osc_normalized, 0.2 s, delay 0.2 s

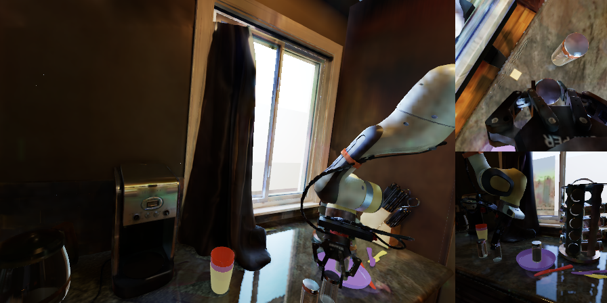R 331 -12 78, -20 36 -91, 87 50 1, 45. Camera 38 563 501, 87 -49 -8, -48 -87 9

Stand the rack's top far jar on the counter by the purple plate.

[-0.002, 0.000, 0.004, 0.000, 0.000, 0.000, 0.88]
